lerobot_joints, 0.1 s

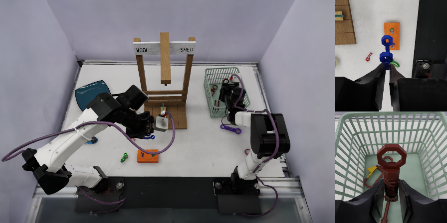R joints 1 99 42 41 0 0, 471 -294 110, 96 3 -28, 3 -100 0, 21. L joints -47 75 86 -79 19 39, 146 104 248, 0 -48 -88, -100 -1 0, 6. Camera -165 14 956, 51 -1 -86, 0 -100 1
{"right_j1.pos": 0.9, "right_j2.pos": 99.2, "right_j3.pos": 42.3, "right_j4.pos": 40.7, "right_j5.pos": -0.3, "right_j6.pos": -0.5, "right_grip.pos": 26, "left_j1.pos": -46.9, "left_j2.pos": 75.5, "left_j3.pos": 85.8, "left_j4.pos": -79.0, "left_j5.pos": 18.8, "left_j6.pos": 39.2, "left_grip.pos": 7}

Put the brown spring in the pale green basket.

{"right_j1.pos": 0.8, "right_j2.pos": 99.2, "right_j3.pos": 42.3, "right_j4.pos": 40.8, "right_j5.pos": -0.3, "right_j6.pos": -0.5, "right_grip.pos": 48, "left_j1.pos": -46.9, "left_j2.pos": 75.5, "left_j3.pos": 85.8, "left_j4.pos": -79.0, "left_j5.pos": 18.8, "left_j6.pos": 39.2, "left_grip.pos": 0}
